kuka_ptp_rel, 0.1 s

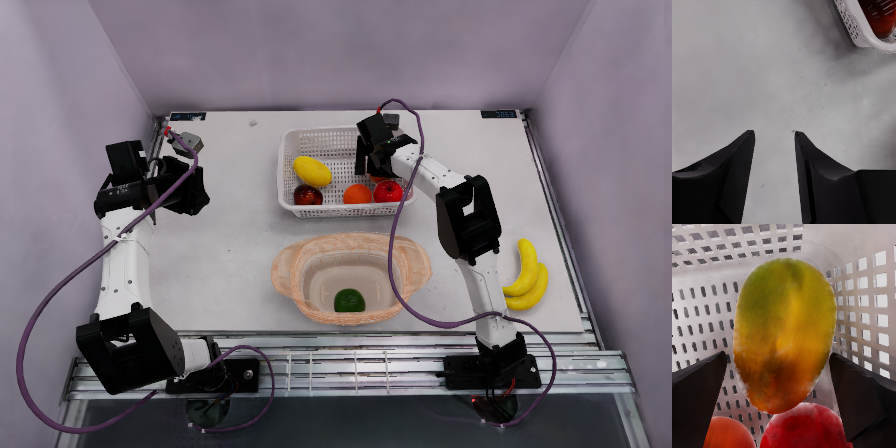R joints 26 135 112 -34 20 27, 524 -93 47, 62 -8 -78, -12 -99 1, 83. L joints 15 75 70 -43 29 28, 339 327 215, 69 -32 -65, -42 -91 1, 35. Camera -172 19 959, 50 1 -86, -1 -100 -2

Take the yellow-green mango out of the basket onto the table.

R: PTP_REL {A1 0.00, A2 0.09, A3 -0.16, A4 0.19, A5 0.00, A6 0.00}
R: GRIP(84.0)
L: GRIP(34.5)
